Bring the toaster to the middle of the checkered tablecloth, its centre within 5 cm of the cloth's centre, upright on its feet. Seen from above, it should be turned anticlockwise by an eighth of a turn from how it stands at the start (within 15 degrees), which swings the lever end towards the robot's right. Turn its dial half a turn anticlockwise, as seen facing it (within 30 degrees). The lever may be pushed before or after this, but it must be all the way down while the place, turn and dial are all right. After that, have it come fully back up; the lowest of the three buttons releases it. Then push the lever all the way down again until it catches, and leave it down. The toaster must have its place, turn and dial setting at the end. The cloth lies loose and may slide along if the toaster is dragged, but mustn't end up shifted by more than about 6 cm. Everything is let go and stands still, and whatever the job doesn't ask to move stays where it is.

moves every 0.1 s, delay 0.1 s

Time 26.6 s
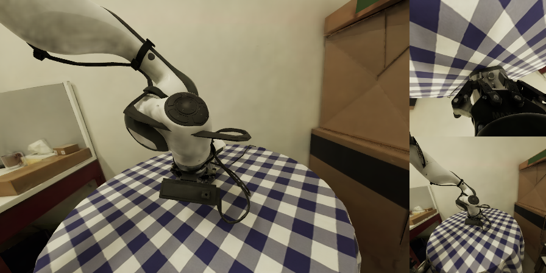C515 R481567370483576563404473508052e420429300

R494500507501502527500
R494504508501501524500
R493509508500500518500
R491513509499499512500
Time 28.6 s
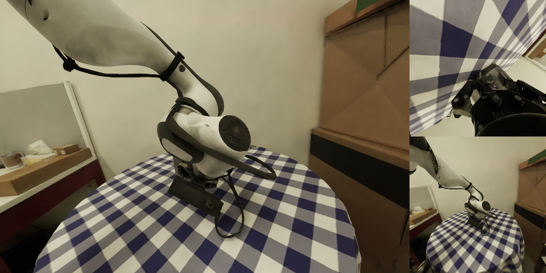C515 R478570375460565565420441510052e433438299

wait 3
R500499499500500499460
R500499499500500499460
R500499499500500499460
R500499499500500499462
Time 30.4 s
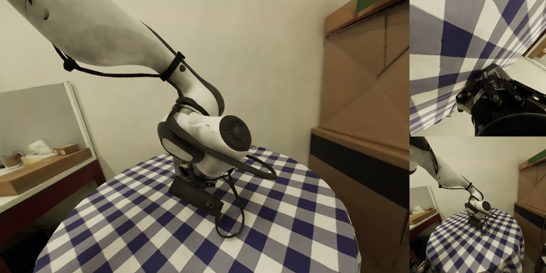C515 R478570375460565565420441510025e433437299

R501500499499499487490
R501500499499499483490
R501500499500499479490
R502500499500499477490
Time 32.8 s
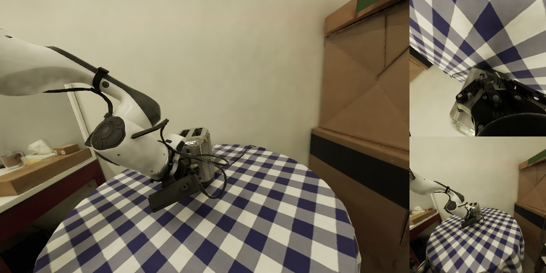C515 R480570375527574561407536499025e391443302

R502499500
R502499500
R502499500
R502500500
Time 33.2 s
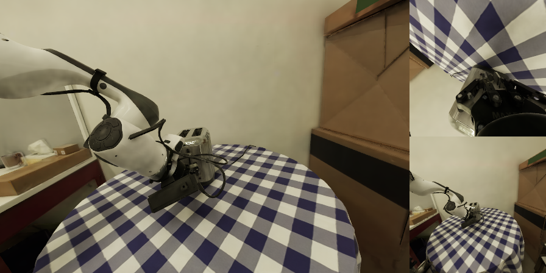C515 R480570375529573561407538499025e389444302

R502500500
R502500500
R502500500
R502500500500501500521
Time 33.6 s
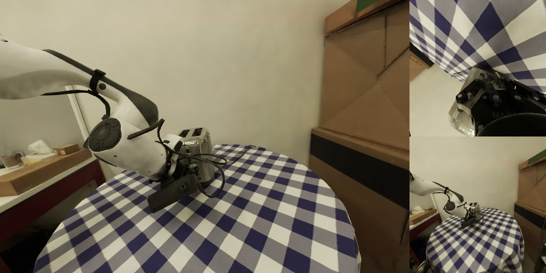C515 R480570375530573561408538499025e389445302

R502500500500501500521
R502500500500501500521
R499501501500500501513
R496504500
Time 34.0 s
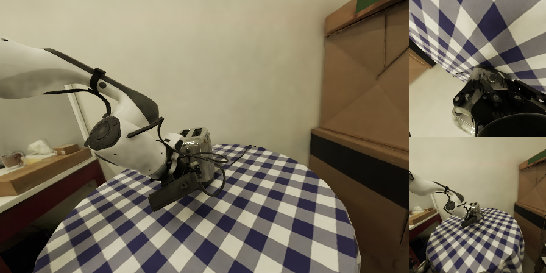C515 R481569375531573561408539501044e389445302

R496504500
R496504500
R496504500
R497504500
R498503500
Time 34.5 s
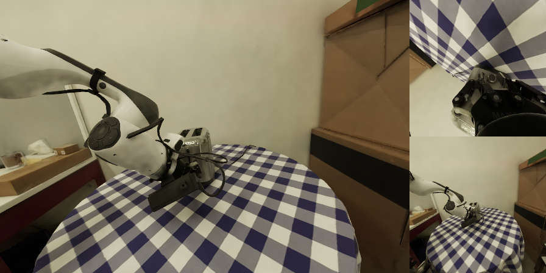C515 R481570375531573561408539500046e389445302

hold
hold
R498495496
R496490492
R491479485
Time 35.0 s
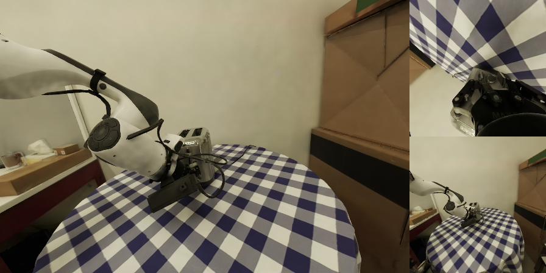C515 R480570375531573561408538501046e389444302

R487468478
R485447476497500504500e483444485
R484430476494500508500e495422479
R486415481492502513500
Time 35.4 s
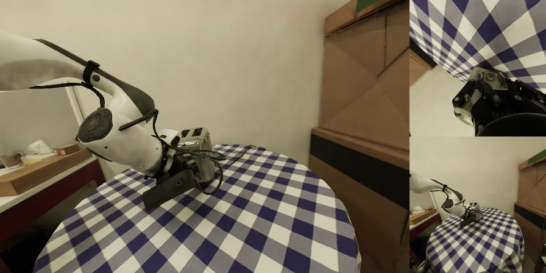C515 R479564371530575558407537500046e388437301

R489407483490504516500
R491411487491505517500
R491428490493504514500
R489436492494504514500
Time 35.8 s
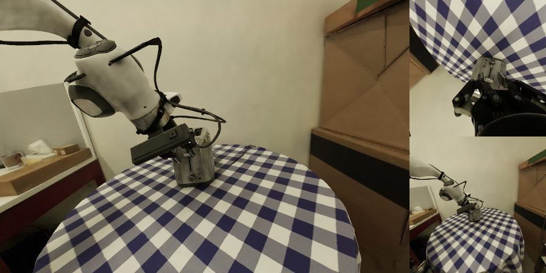C515 R479541369522585548404526499046e393416294

R487454490494504512500
R487460505492504513500
R487475506494503510500
R490473520492503512500
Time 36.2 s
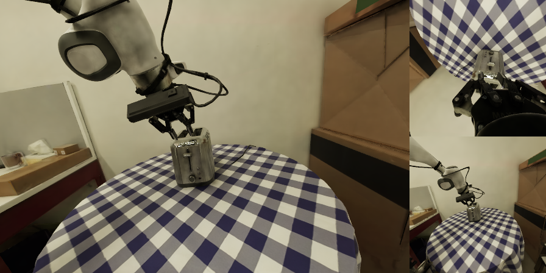C515 R479525372514589543401516500046e400401287

R496483539492503511500
R501489558492503510500
R505500564493503507500
R508512562492503505500
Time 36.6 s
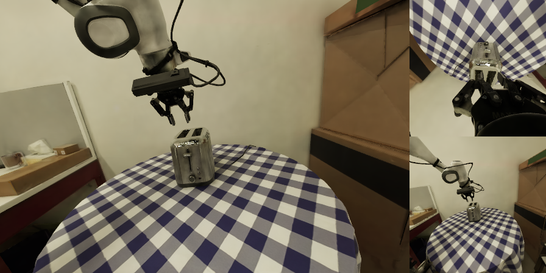C515 R478516384504592538400504502046e402402287

R509520550492502503500
R508521541493501502500
R505518529494501501500
R502513520495500500500
